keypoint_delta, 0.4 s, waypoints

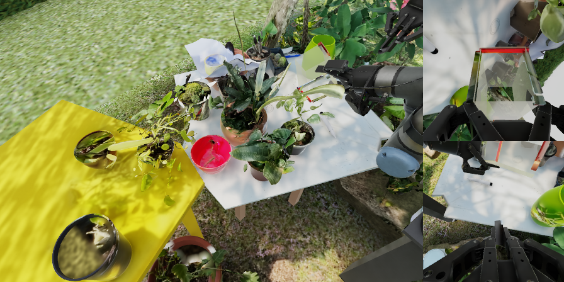R 518 475 697, -46 86 -21, -42 0 91, 15. L 303 507 616, -53 43 73, -64 -77 -1, 78. Camera 659, -9 79 61, 99 11 0

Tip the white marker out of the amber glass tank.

R500499500495500514508500487 L480474512525531509475513463
